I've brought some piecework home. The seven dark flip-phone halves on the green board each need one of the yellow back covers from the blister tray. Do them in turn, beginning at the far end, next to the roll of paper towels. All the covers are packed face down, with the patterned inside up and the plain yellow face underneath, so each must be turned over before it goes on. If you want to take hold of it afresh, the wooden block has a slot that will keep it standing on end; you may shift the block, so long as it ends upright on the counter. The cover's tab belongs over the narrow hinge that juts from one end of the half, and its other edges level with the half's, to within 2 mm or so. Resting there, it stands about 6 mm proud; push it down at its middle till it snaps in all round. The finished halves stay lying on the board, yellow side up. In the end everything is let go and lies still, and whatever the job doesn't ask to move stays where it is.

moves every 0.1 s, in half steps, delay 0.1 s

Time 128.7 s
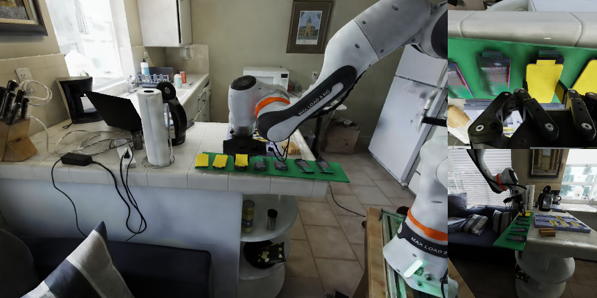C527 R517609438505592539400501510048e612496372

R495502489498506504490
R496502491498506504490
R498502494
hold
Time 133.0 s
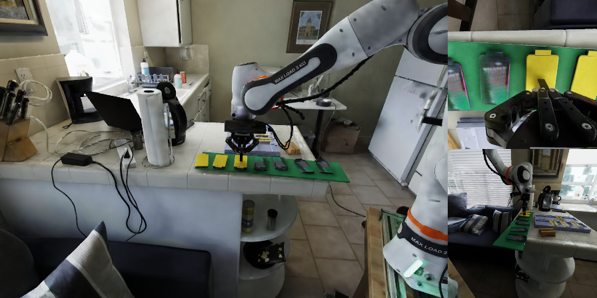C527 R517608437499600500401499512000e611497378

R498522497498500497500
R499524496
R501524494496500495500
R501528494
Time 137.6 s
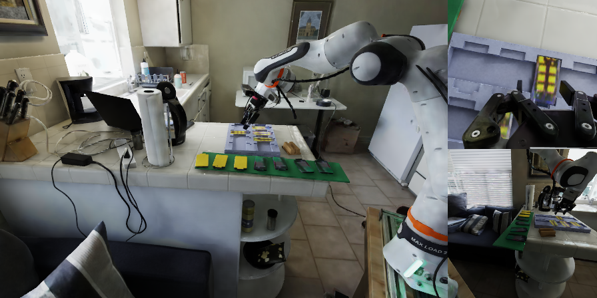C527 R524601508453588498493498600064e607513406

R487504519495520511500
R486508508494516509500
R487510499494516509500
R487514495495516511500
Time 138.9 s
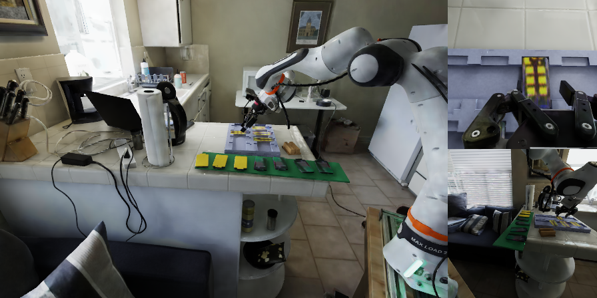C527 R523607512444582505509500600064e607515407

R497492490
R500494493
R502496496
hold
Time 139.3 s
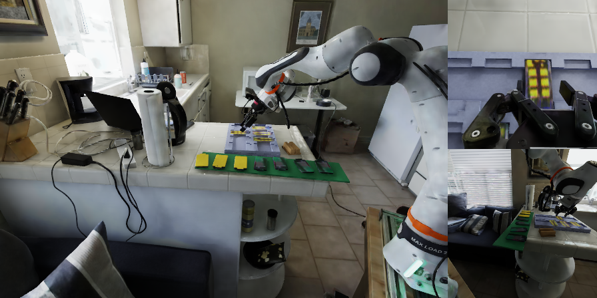C527 R522606511443582505509500600064e607514407

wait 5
R496510505
R495516506
R493520507
R491526509
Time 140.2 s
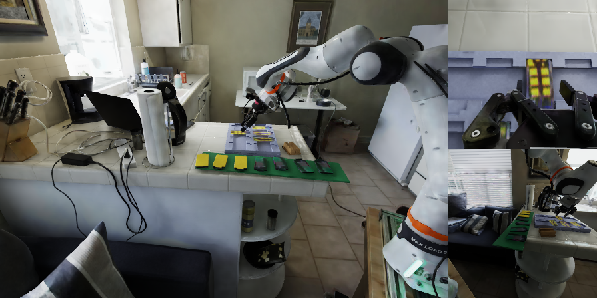C527 R522606511443582505509500600064e607514407

R493528510
R493528510
R494526509
R494524509
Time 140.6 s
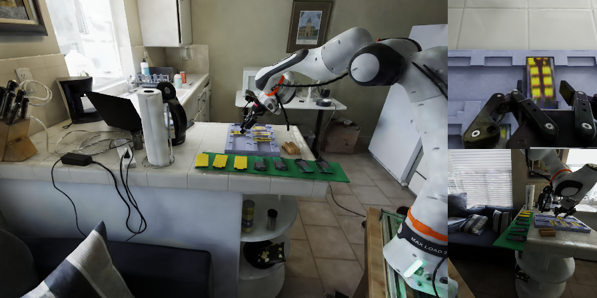C527 R522608511443582505510501600064e607514407

R495518511
R495514511
R495510511
R495508511
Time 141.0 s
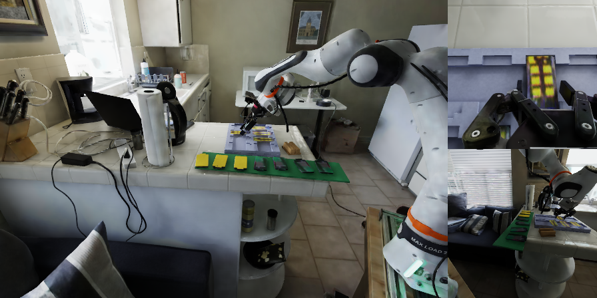C527 R522610511443582505511501599064e606515407

R494508509
R494508509
R494504509
R494502509
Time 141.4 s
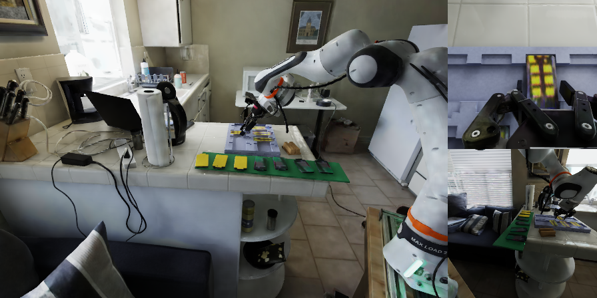C527 R522611511443582505510501600064e606515408

R496498508
R496498505
hold
hold
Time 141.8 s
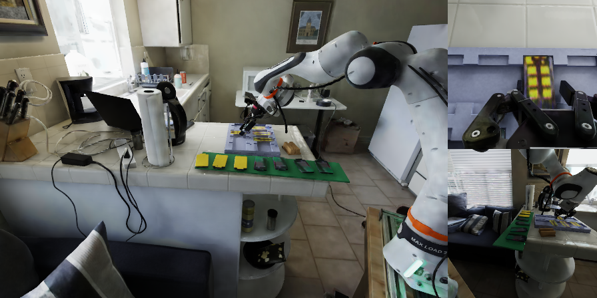C527 R521611512443582505509500600064e606516409

hold
hold
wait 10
R502498499500500500460
R502498499500500500460
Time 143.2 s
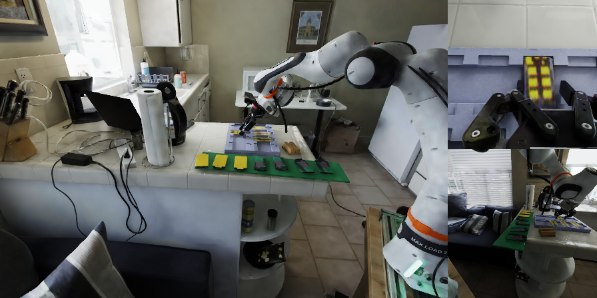C527 R521611512443582505509500600062e606517409

R502498499500500500460
R502498499500500500460
R502498499500500500460
R502498499500500500460
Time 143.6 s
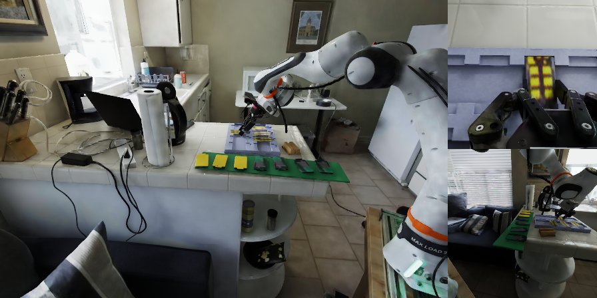C527 R521611512443582505509500600048e606516409

R502498499500500500460
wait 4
R502480499
R502462499
R506436498
R509420496499498498490
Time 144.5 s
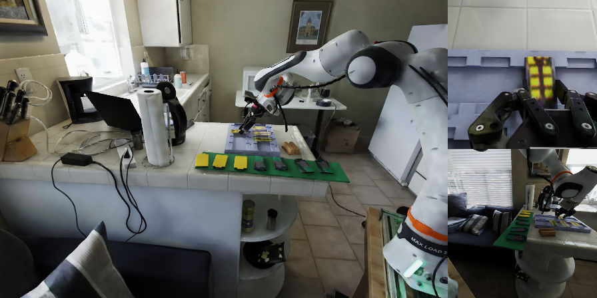C527 R521610512442582505509500600048e606516408

R534426483498496494490
R558438471497496490490
R564460466496496488490
R578478454497496485490
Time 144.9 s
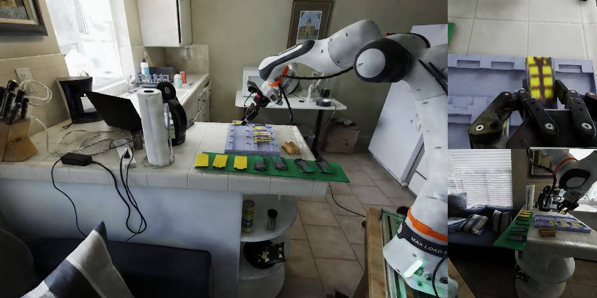C527 R524596511442581503506500600048e610511405

R586490445496496484490
R593496438497494482490
R573498447498496487490
R575498446498494484490
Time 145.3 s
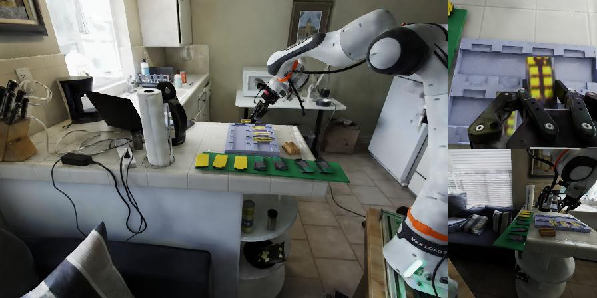C527 R535593506446584501503501600048e615505400

R580498443499492478490
R589498439500490476490
R570498450500494480490
R570494447500494476490
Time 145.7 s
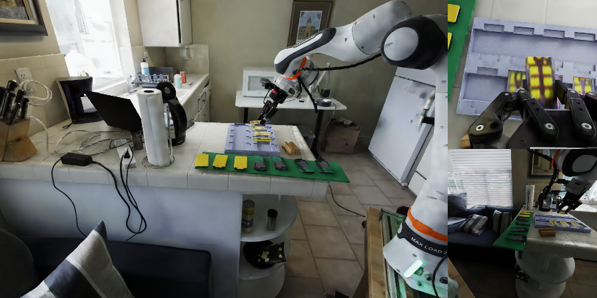C527 R545592500453588498499502600048e619501395

R575494444499494468490
R578494444498494467490
R578488444498494460490
R578484444498494452490
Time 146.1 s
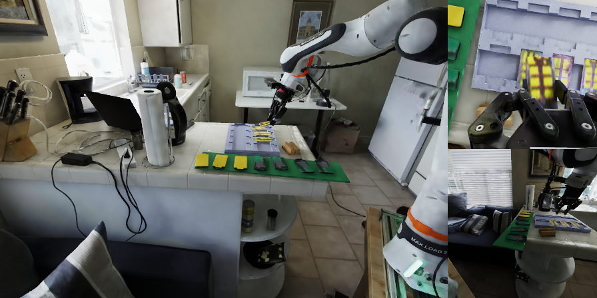C527 R556591493465594495494503600048e623497390

R571482449500494446490
R562480453502494444490
R550482464504494443490
R543482471504496443490
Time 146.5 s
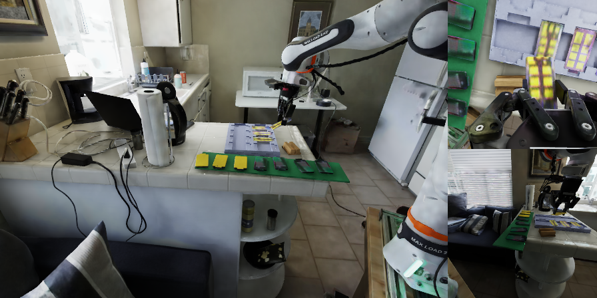C527 R565589486486599493490506599048e625495386

R534482483505496442490
R529484489506496444490
R521488495506496444490
R514492499507496441490
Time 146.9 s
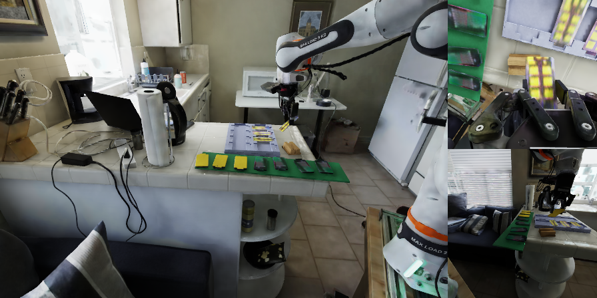C527 R573586479517598493488510599048e623495385

R507496503507496441490
R502498506508494440490
R496500508508494440490
R491500509510494441490
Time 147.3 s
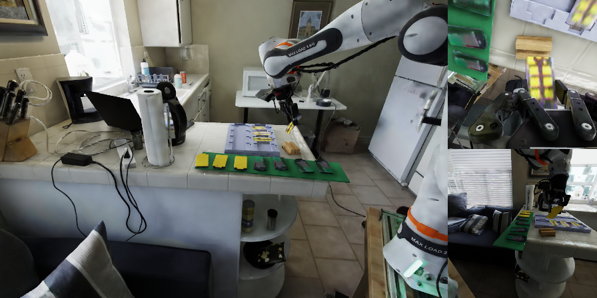C527 R576585476540591494487513598048e617497386

R488502511510494441490
R485504511511494440490
R482506513511494443490
R479508512510494446490
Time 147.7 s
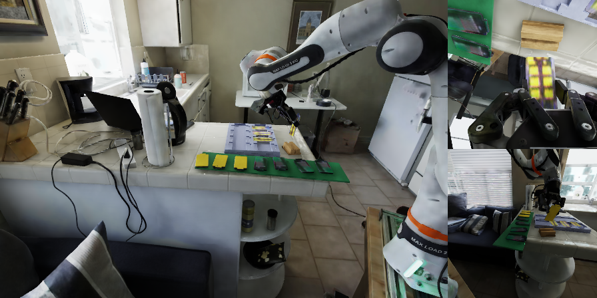C527 R577585474567574496488516598048e606504389

R482516513511494457490
R486518515511496470490
R491516514510496480490
R495510513509498489490
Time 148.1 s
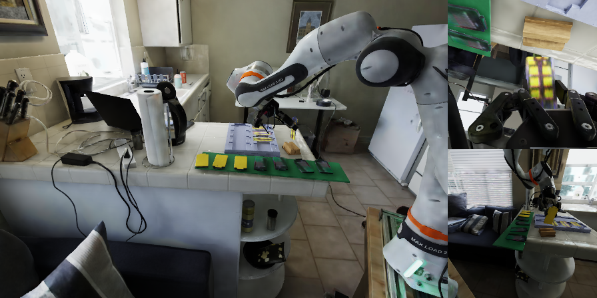C527 R577589473580560499489517598048e597510391

R497506512509498491490
R497506510508498494490
R499510508508498494490
R500512507508496494490
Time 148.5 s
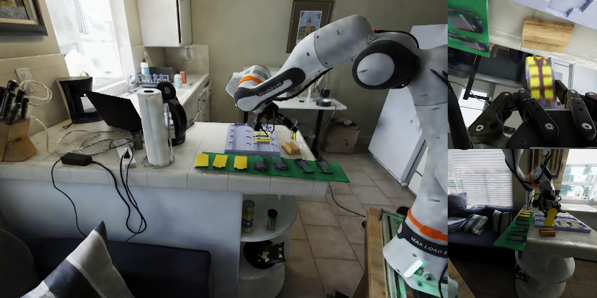C527 R577590473581558499489517598048e596512392

R500512507506496495490
R499508508508496497490
R495506511508496497490
R494504512508496497490
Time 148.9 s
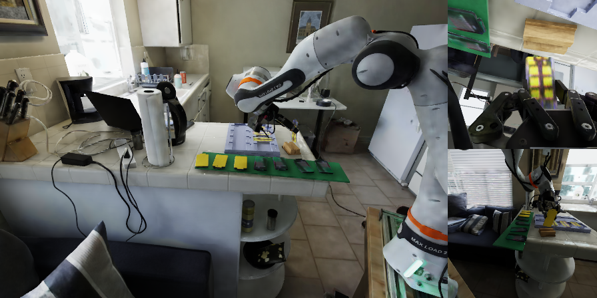C527 R578591472582557498490517598048e596512392

R494504512508496497490
R494504512508496497490
R494506512508496497490
R494506509506496498490
R496504505
hold
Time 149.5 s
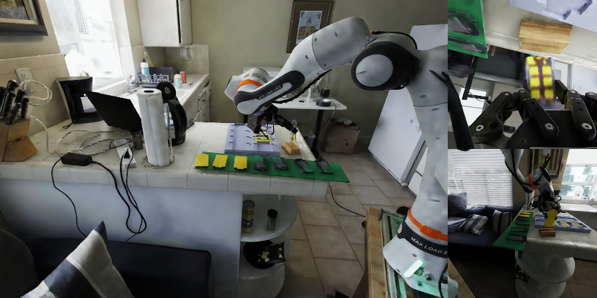C527 R577592473583556501489514598048e595512392

hold
hold
hold
hold
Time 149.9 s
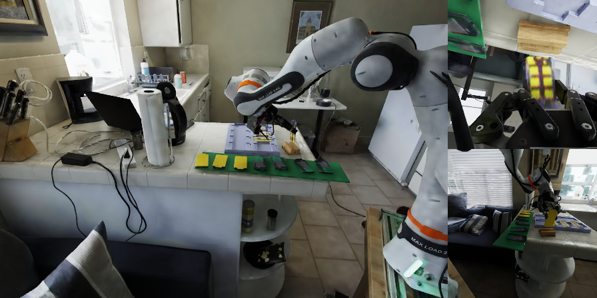C527 R577592474583556502488514598048e595512391

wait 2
R499508498498498501490
R499516498498494501490
R500522497
R500526497
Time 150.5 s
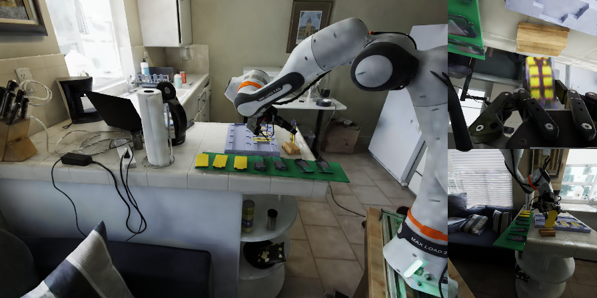C527 R577594474582557503487514598048e595512391

R502526496
R502526499
R500526500
R500528500
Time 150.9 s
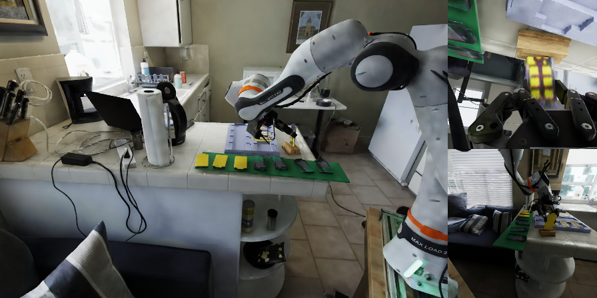C527 R577597473582557504486514598048e595512391

R497522500
R497526500
R499526498
R499524498
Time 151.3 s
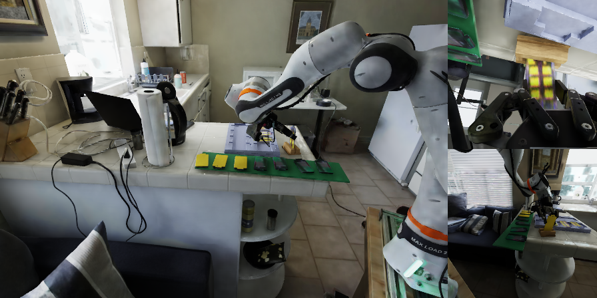C527 R577599474582557504485514598048e594513391

R499528496507502500490
R500532493513502501490
R500530490521502502490
R501520487525500504490
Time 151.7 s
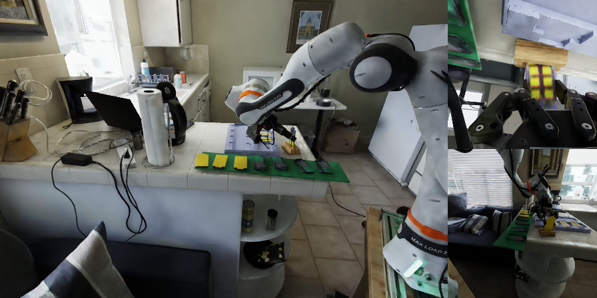C527 R577601473582557505486511598048e594513391

R500514490519500506490
R503514493512500506490
R502512496505500506490
R500512497
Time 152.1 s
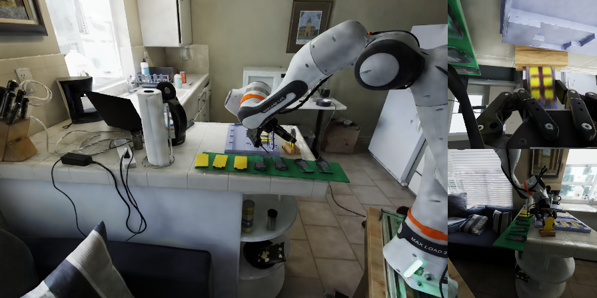C527 R577602472583555511486501599048e595511389

R500512497
R500512497
R500512497
R500512497
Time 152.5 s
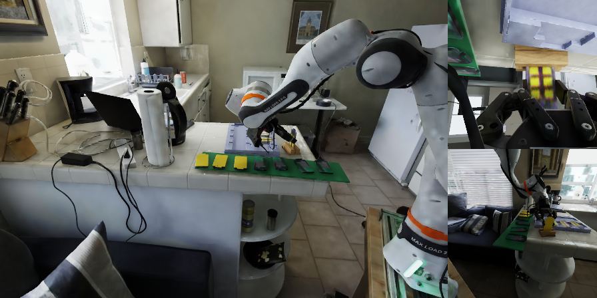C527 R577602472582556511486500599048e595510388

R500512497
R500512497
R499506498
R499500498500500500490
R499500498500500500515
R499500498500500500515
R499500498500500500515
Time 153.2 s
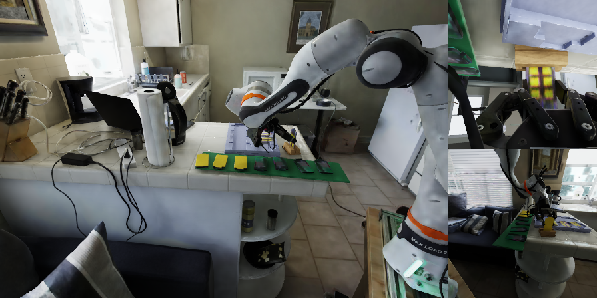C527 R577602472582556511486500599051e595510388

R499498498500500500508
hold
hold
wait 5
R497494500499500508523
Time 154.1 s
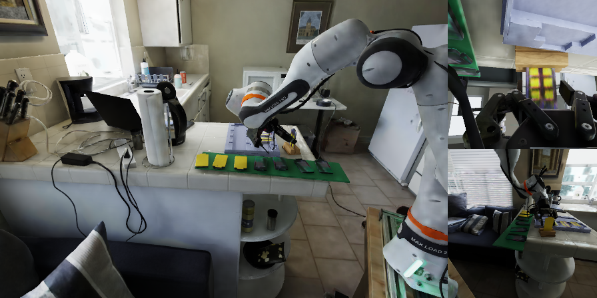C527 R577602472582556512486500599063e595510388

R494492499496500518523
R492490499495500533519
R494488495491502546510
R499488491489502553500
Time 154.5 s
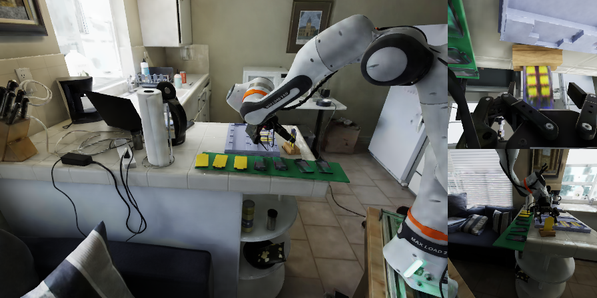C527 R575601473577562513485498599085e599508387

R502486489486500557500
R504488485485500558500
R506490484485498558500
R506492484485498558500
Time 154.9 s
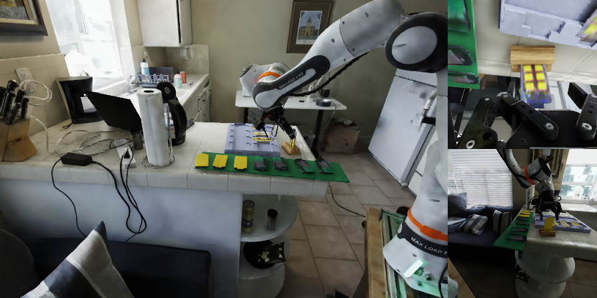C527 R574598474561579510487497599085e608501385

R508494484486496557500
R509496486488496558500
R509498486488496558500
R512498486488498558500
